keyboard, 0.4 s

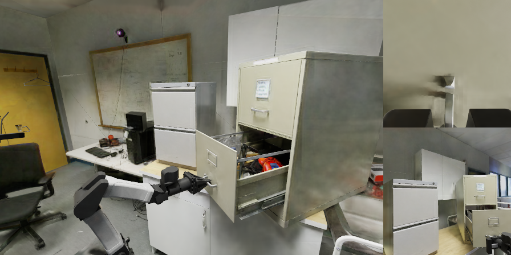R 69 445 713, 84 4 54, 3 -100 2, 7. Camera 663, -1 24 97, 100 3 0

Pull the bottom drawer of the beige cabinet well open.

> a32 s13 x7
